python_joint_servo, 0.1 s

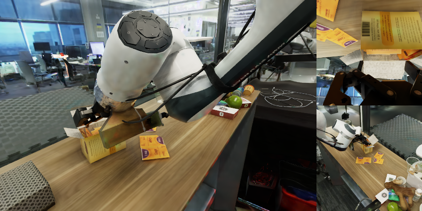R joints 29 37 -21 -98 -67 170 91, 786 170 95, 73 -15 -67, 22 98 1, 83. Camera 383 391 313, 59 -71 -38, -78 -63 -3
arm.servo_j([0.507, 0.641, -0.365, -1.704, -1.166, 2.961, 1.590])
arm.gripper.move(0.083)

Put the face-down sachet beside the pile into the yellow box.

arm.servo_j([0.328, 0.502, -0.111, -1.742, -0.814, 2.785, 1.143])
